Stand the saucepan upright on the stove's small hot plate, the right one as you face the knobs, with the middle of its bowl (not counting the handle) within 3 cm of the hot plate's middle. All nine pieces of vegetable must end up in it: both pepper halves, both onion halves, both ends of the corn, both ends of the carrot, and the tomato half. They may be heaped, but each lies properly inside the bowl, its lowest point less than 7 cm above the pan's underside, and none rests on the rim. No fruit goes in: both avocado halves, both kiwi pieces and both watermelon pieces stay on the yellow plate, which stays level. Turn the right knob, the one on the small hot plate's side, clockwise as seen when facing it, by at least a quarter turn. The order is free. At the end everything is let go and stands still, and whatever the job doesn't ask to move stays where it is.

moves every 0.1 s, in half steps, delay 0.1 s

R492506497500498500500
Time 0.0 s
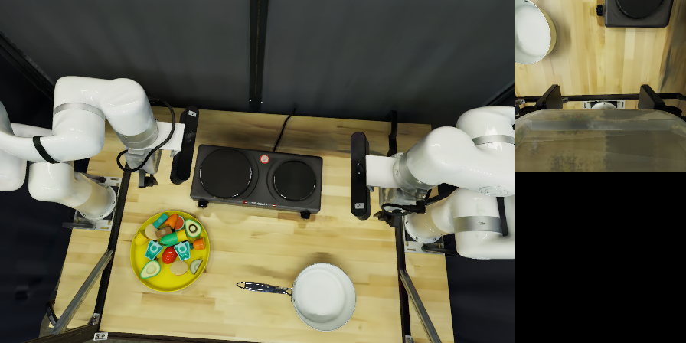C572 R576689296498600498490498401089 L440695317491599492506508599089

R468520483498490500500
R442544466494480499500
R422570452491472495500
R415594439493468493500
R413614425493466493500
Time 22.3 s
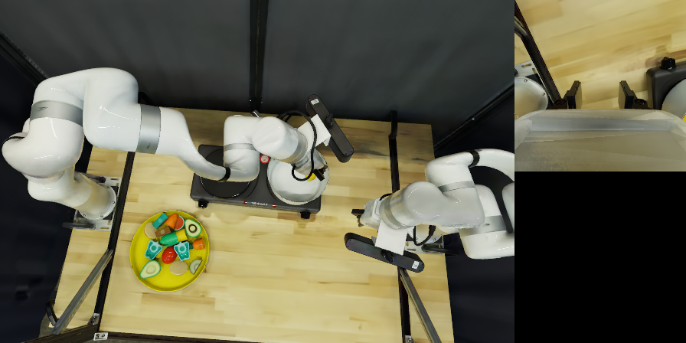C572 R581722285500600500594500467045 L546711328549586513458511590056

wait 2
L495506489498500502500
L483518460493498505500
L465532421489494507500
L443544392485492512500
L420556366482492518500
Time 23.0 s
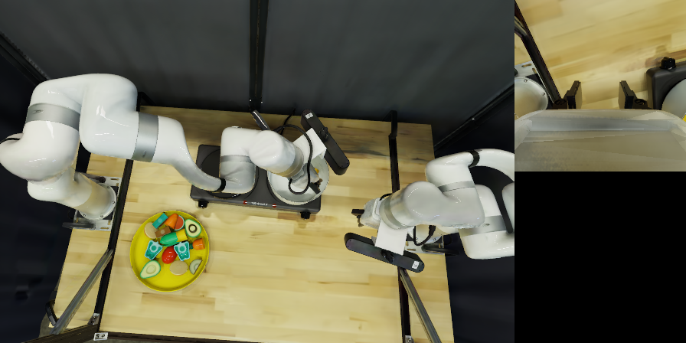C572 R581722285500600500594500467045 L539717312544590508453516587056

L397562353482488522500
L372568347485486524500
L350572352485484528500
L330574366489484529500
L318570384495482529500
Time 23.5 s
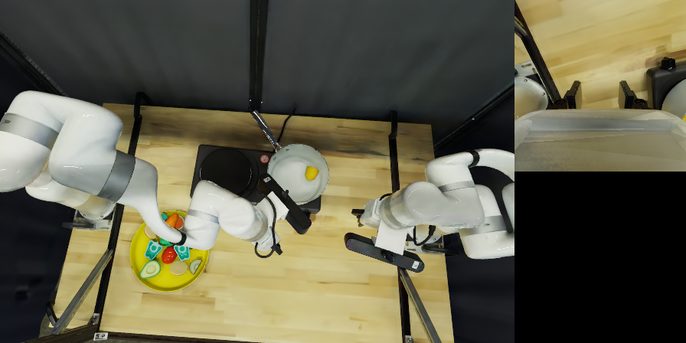C572 R581722285500600500594500467045 L498738269518598498434513574056

L308568405499482530500
L311560429503482528500
L317554452507482525500
L332548473509486523500
L356540490510488519500
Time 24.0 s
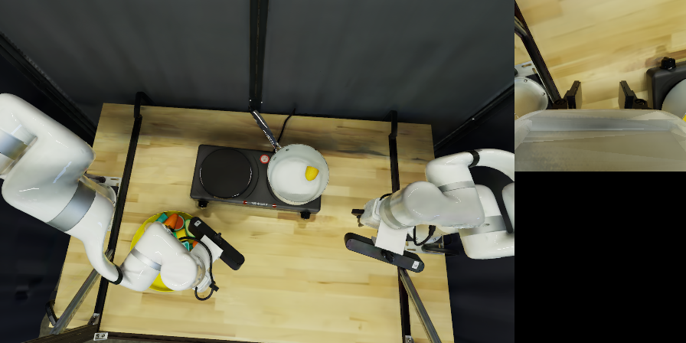C572 R581722285500600500594500467045 L451753254494600504421493560056

L383530501510488513500
L414520506509492509500
L450512506505498506500
L484504502
hold
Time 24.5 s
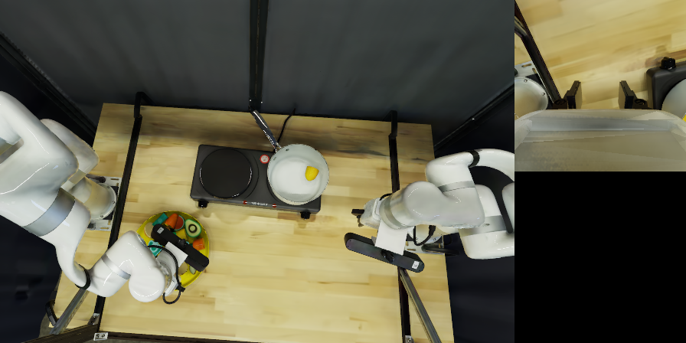C572 R581722285500600500594500467045 L435757255487599509418485556056

hold
hold
hold
L510504499500500500512
L518508502500500500512
L521510504500498500508
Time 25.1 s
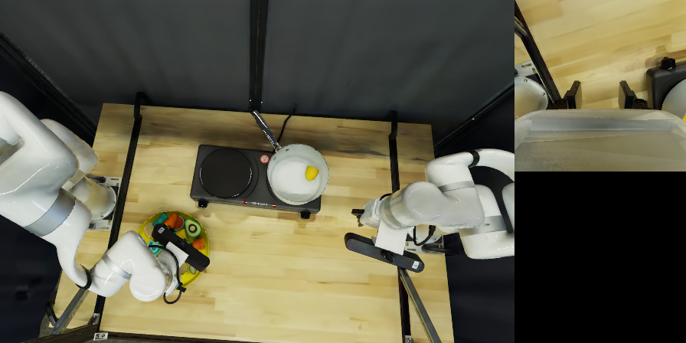C572 R581722285500600500594500467045 L437757255488599508418485556066

L521512504
L518514502
L516516502
L513518505
L509522505
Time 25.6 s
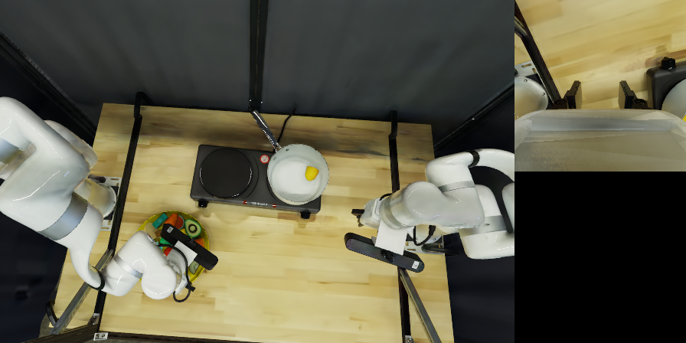C572 R581722285500600500594500467045 L442761256488599508418485555067

L502520504
L498516502
L496516502
L496520502
L496516502502500502493
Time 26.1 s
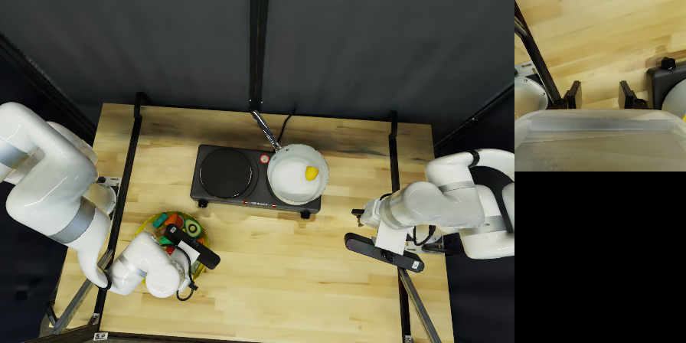C572 R581722285500600500594500467045 L442765256488599508418486555067

L496508502502500502493
L498502500500502500487
L500502500500502500487
L500502502500500500487
L500500502500500500487
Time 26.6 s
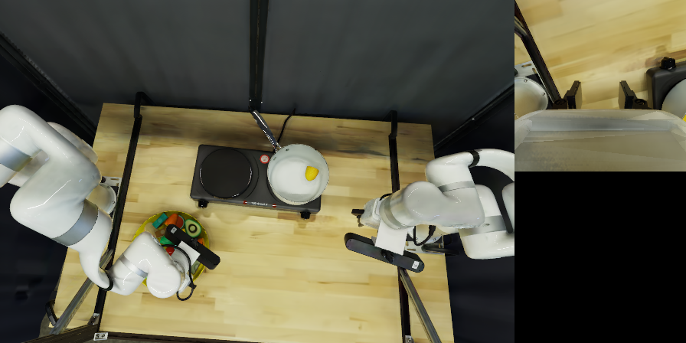C572 R581722285500600500594500467045 L442766256487599508418485556051

L500488500500500500487
L500478500500500500487
L504470498500500500487
L506470495500500498493
L507470495498500498493
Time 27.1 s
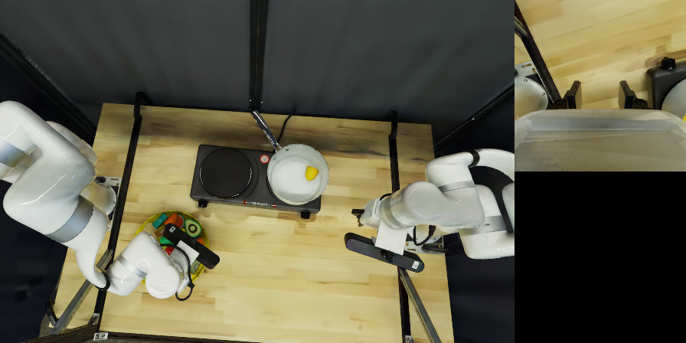C572 R581722285500600500594500467045 L442761256487599509418484555048

L504470498498500500493
L504480498
L504492498
hold
hold
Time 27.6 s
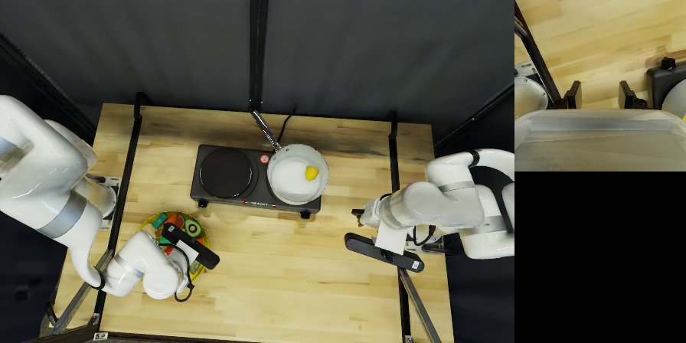C572 R581722285500600500594500467045 L442757256487599508418485555048

L512496499500496498490
L542486499499482494490
L583474501497466492490
L622460508495450489490
L656446523494436485490
L678436544494428483490
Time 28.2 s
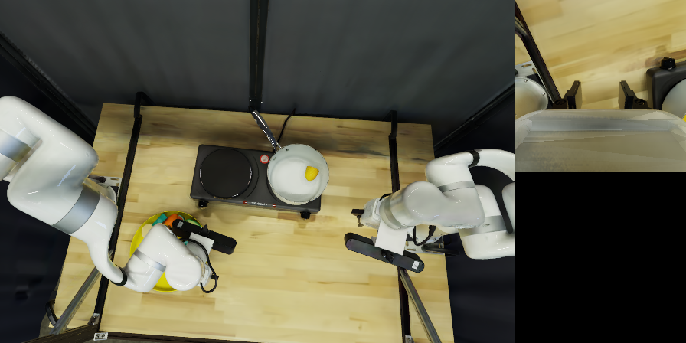C572 R581722285500600500594500467045 L467749259494600502402494520048

L693428571494420481490
L696420599492416479490
L689416626491416477490
L674416649492416479490
L653416662490418479490
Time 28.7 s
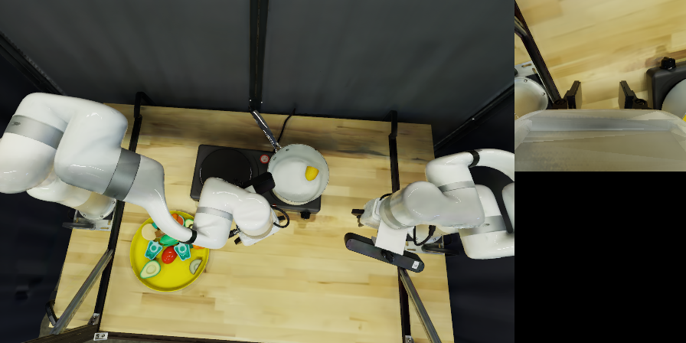C572 R581722285500600500594500467045 L516728288513599498419509442048

L625422665490426479490
L596430658492436483490
L570442637494446487490
L548456603495462489490
L525476562497480492490
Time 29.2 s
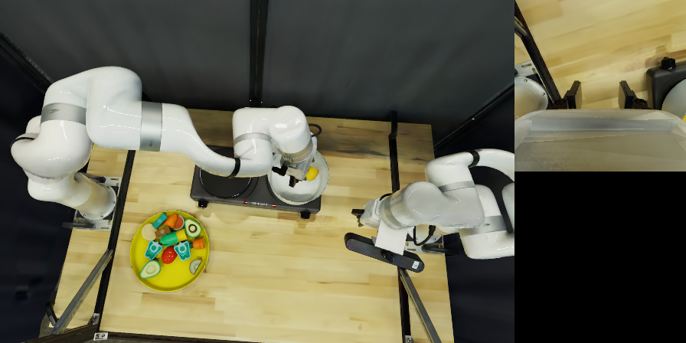C572 R581722285500600500594500467045 L540711327528596502466512407048

L509492523500492498490
hold
hold
hold
hold
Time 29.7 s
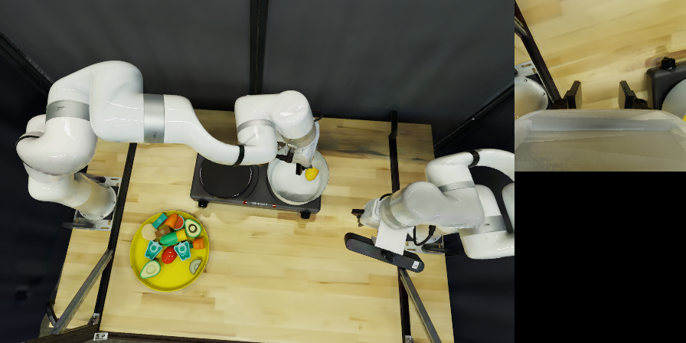C572 R581722285500600500594500467045 L541710330529596503470512406048

L504522500
L508574501
L506634501
L494668499
L484654498
L482606498
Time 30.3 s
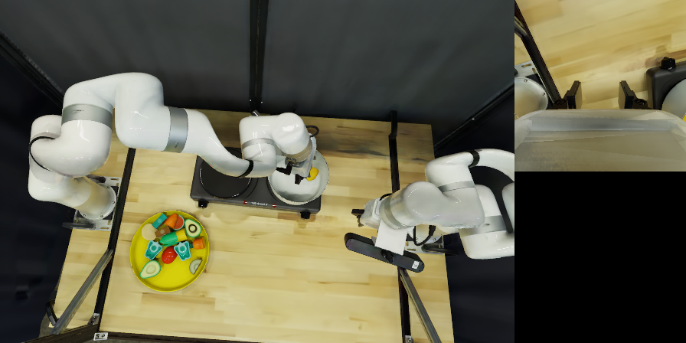C572 R581722285500600500594500467045 L542739330530595503470513406048

L488544499
L496508500
hold
hold
hold
L502496500500500500514
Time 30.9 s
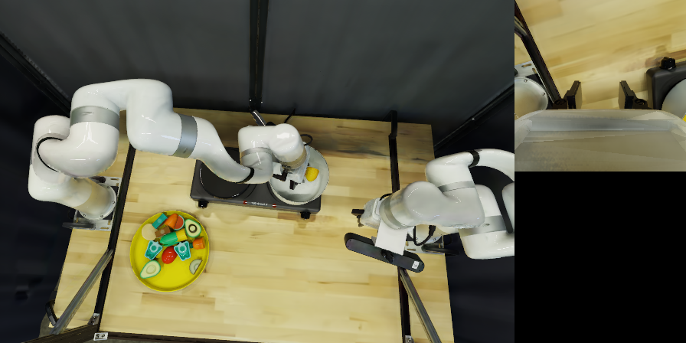C572 R581722285500600500594500467045 L541745330529596503469512406048

L502496500500500500512
L500498500500500500509
hold
hold
hold
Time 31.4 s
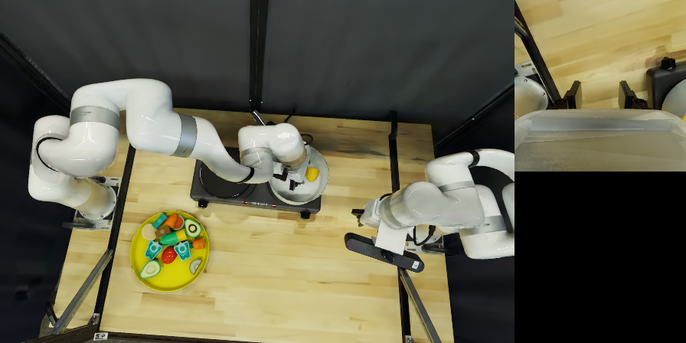C572 R581722285500600500594500467045 L541744330529596503469512406059

hold
L502470500
L504406500
L508350501
L508366501501500494500
L506436501
L500488500
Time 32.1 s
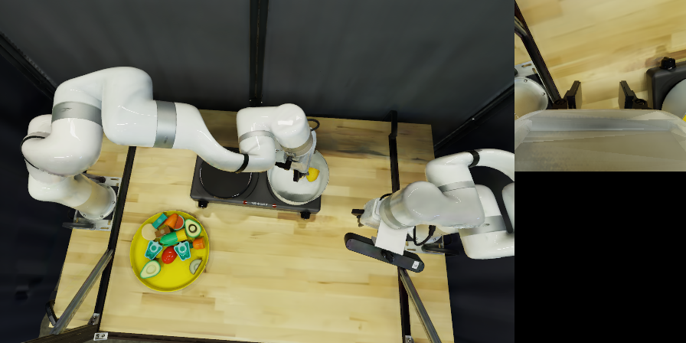C572 R581722285500600500594500467045 L541720330529596503470513406059

hold
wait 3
L495502491
L480506466496496502500
L460510434493492505500
L439514406491488507500
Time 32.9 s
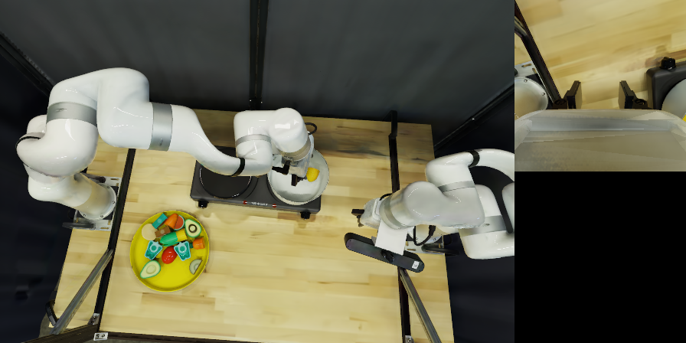C572 R581722285500600500594500467045 L536722322527596502473509404059

L415520389491484511500
L392526379491482513500
L372532380492480515500
L354538386494478515500
L341542397496478515500
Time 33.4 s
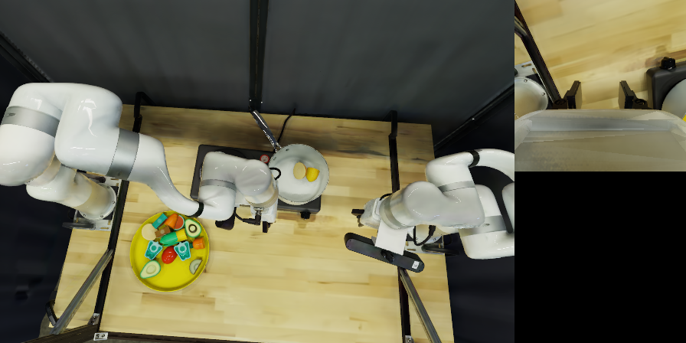C572 R581722285500600500594500467045 L503731288514599498495498400059

L334544416498480516500
L336546436500480516500
L346544453501480512500
L362542469501482510500
L385536481501486510500
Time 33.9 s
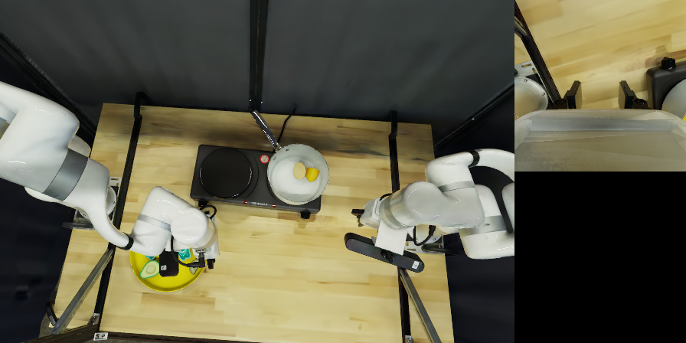C572 R581722285500600500594500467045 L466742274503600499514498401059

L415528492503492508500
L451516497502496504500
L482506500
hold
hold
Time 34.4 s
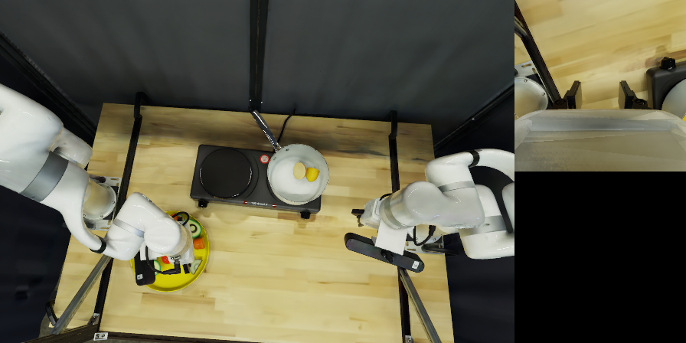C572 R581722285500600500594500467045 L454746273499600500519501402059

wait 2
L504510500510500501493
L508520499519500504493
L508524499521500506492
L508524499523500505495
L508526499523502505500
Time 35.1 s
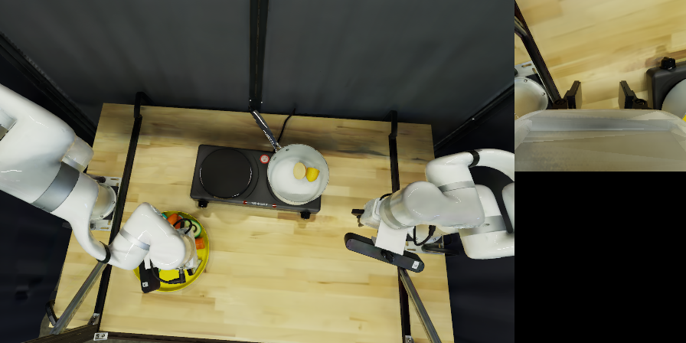C572 R581722285500600500594500467045 L456750273497599516519516403050

L508526501523502505500
L506526501523500505500
L508526501521500504500
L506526503521500504500
L503526506523500505500
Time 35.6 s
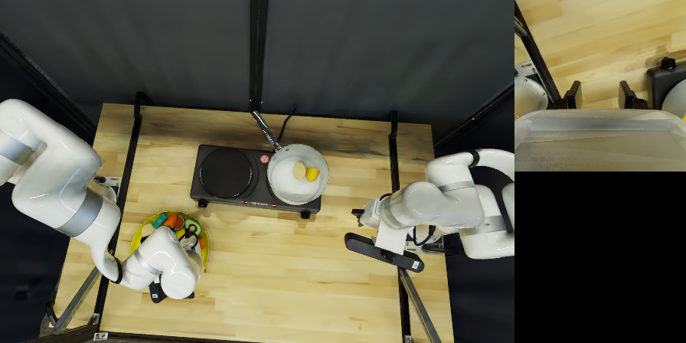C572 R581722285500600500594500467045 L457756274493593536518537409050

L501526506513502505500
L499526508
L497524512
L497518508
L497514506
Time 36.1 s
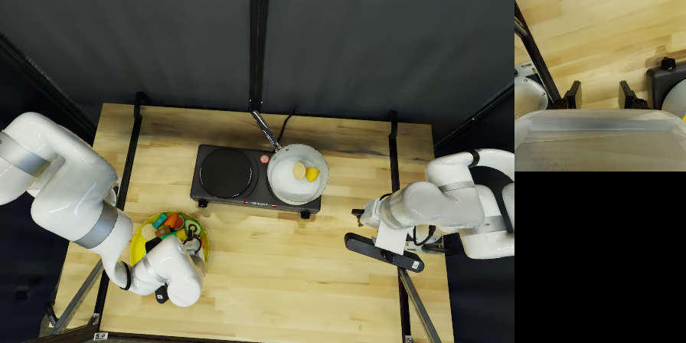C572 R581722285500600500594500467045 L457762276492591541517542411050

L497516508
L497514508500498500493
L496508504500498500493
L500502502500500500487
L500502502502500502487
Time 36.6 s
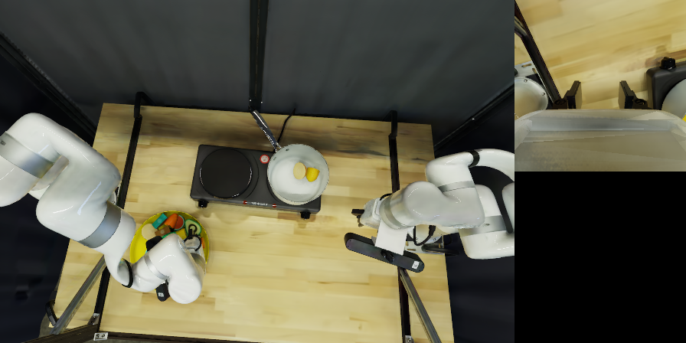C572 R581722285500600500594500467045 L457764277492591541517542411038

L500502500500500500487
L500500500500500500487
L498488500500500502487
L501478494500500500487
L505470491500500498487
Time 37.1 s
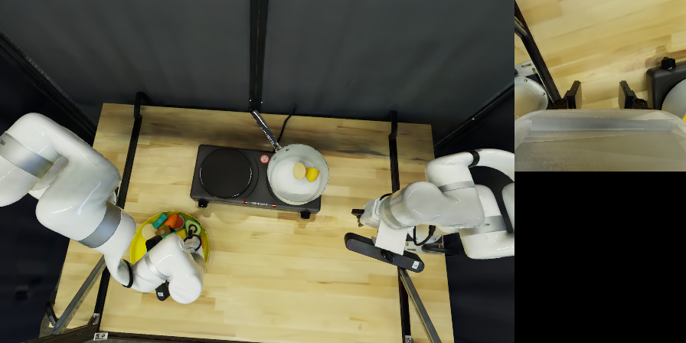C572 R581722285500600500594500467045 L457762277491590542517543411031

L503470492500500500493
L503470492500500500493
L505470491500500498493
L503480494
L502492498
